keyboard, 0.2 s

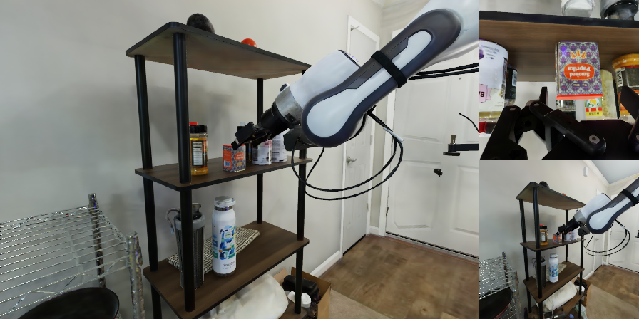R 10 68 678, -63 56 53, -65 -1 -76, 88. Camera 145, 0 16 99, 100 0 0

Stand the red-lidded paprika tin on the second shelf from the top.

> d12 r9 s11 x1
